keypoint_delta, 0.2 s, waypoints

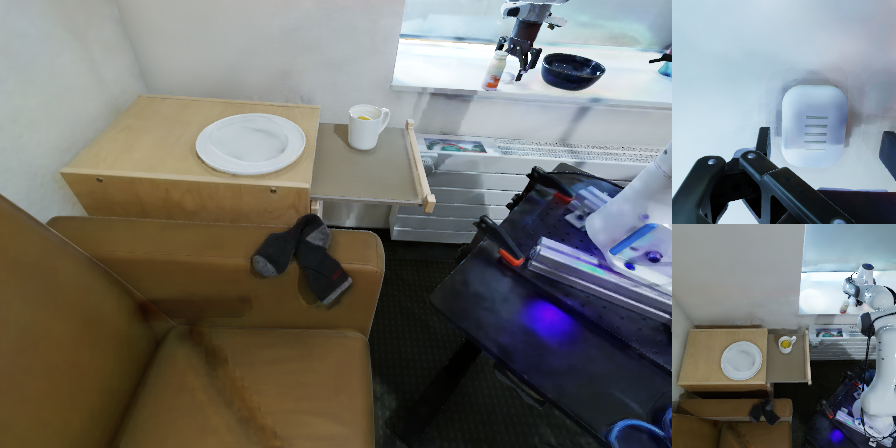R 593 403 1106, 2 100 -1, 50 -2 -87, 76. Camera 468, 4 72 70, 100 -6 0

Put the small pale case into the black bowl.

R503502510497499498495502507
